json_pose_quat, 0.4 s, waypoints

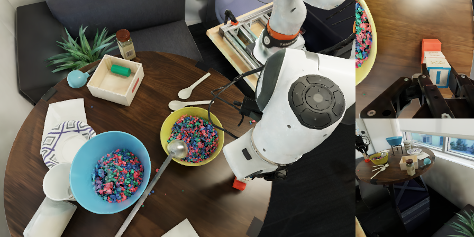R 434 378 78, 0 1 -100, -63 78 0, 29. Camera 654 431 676, -21 -40 -89, -88 47 -1
{"arm": {"position": [0.434, 0.378, 0.078], "rotation": [0.003, -0.331, 0.944, 0.002], "gripper": 0.029}}

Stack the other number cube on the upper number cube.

{"arm": {"position": [0.434, 0.379, 0.081], "rotation": [0.002, -0.332, 0.943, 0.002], "gripper": 0.000}}
